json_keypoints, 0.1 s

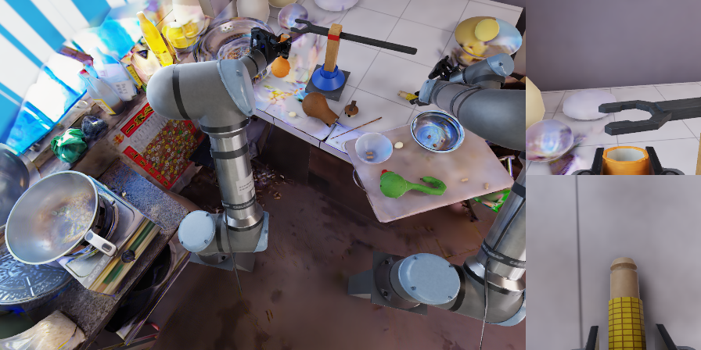R 743 -360 23, 23 49 -84, 90 -43 0, 46. L 746 183 272, 89 -40 -21, -41 -91 -3, 34. Camera -108 3 973, 38 19 -91, 21 -97 -11
{"right": {"points": [714.9, -419.1, 123.4, 712.9, -345.9, 22.7, 772.9, -374.2, 22.7]}, "left": {"points": [638.5, 231.5, 296.8, 734.4, 158.7, 271.2, 757.0, 208.2, 272.7]}}

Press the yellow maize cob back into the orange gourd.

{"right": {"points": [715.6, -416.4, 120.6, 713.5, -343.4, 19.8, 773.5, -371.7, 19.9]}, "left": {"points": [638.7, 231.5, 296.7, 741.6, 174.2, 271.6, 750.0, 192.7, 272.2]}}
